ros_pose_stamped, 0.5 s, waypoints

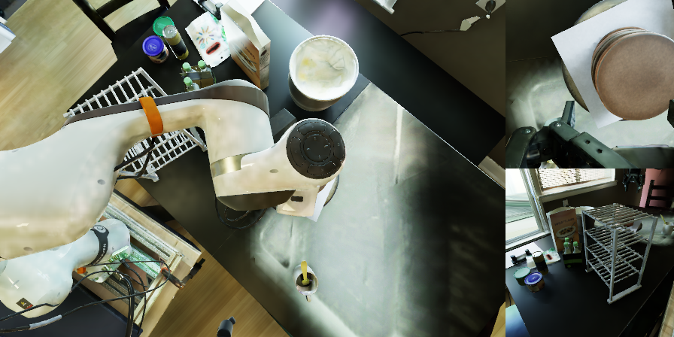R 510 -401 356, 1 -1 -100, 96 -28 1, 89. Camera 430 -375 968, 7 9 -99, 54 -84 -4
pose: {position: {x: 0.5101, y: -0.4013, z: 0.3564}, orientation: {x: 0.799, y: 0.601, z: 0.002, w: 0.005}}
gripper: {position: 0.0887}

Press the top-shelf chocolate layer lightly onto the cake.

pose: {position: {x: 0.4883, y: -0.3812, z: 0.3707}, orientation: {x: 0.799, y: 0.601, z: 0.006, w: -0.007}}
gripper: {position: 0.0888}
